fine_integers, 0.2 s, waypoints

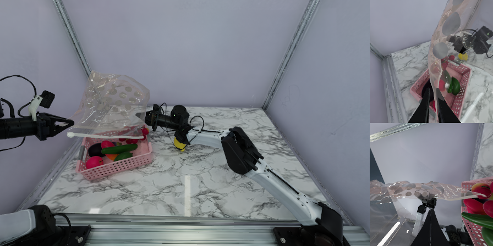R 408 201 196, 8 97 24, -10 25 -96, 0. L 296 419 239, 72 -52 -46, -55 -83 6, 15. Camera -90 2 574, 76 -1 -65, 0 -100 2
40782,20102,19610,-13176,1283,312,0,29644,41936,23914,23242,-6535,13901,1466

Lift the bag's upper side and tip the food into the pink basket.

40747,20077,19764,-13122,1314,242,0,29676,42122,24215,23456,-6358,13719,0
